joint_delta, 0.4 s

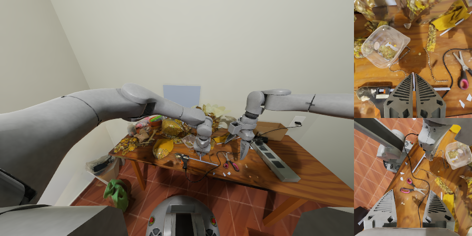R joints 25 -76 -105 -110 7 -16 78, 320 -317 134, -2 10 -99, 96 28 1, 119. L joints -22 -2 120 -75 -158 20 50, 373 -134 27, 28 -9 -96, -31 -95 0, 6. Base. Camera -122 26 623, 87 2 -50, 1 -100 -1

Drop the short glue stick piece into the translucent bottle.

L418639519227592377495495 B500500500
